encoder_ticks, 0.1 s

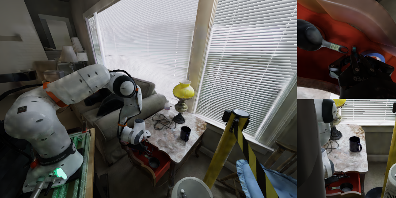R joints 15 70 -3 -115 -29 186 -2, 433 134 -89, 0 0 -100, -71 71 -1, 13. Camera 254 -460 744, 35 82 -45, 92 -39 0
2221,2840,2014,736,1715,4161,2023,13

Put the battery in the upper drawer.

2220,2837,2014,730,1713,4163,2022,0
